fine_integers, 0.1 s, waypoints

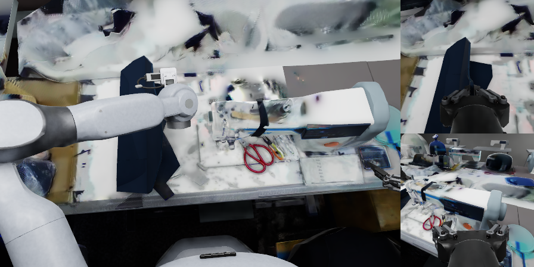R 304 -456 252, 78 29 -56, 36 -93 1, 90. L 593 121 99, 50 22 -84, 11 -97 -19, 9. Camera 118 27 972, 37 -3 -93, -9 -100 0
30426,-45580,25181,-25955,-4951,-13819,8980,59288,12116,9948,-28181,-807,-7748,939

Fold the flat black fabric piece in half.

30426,-45581,25181,-25955,-4951,-13819,8980,59299,9907,5748,-28285,-955,-8195,17
